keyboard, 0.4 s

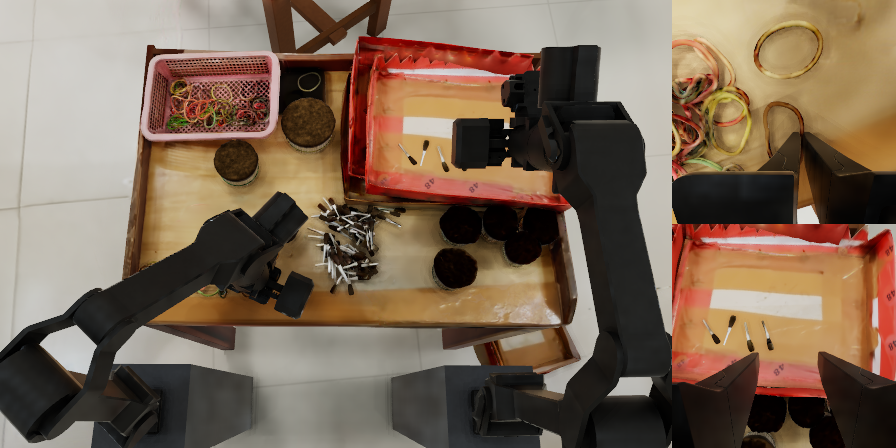R 248 675 330, -1 88 47, 100 0 1, 39. L -116 870 165, -1 100 0, 91 0 -40, 2. Camera 882, 1 95 30, 100 -2 0

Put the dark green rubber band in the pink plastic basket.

L> r40 x1
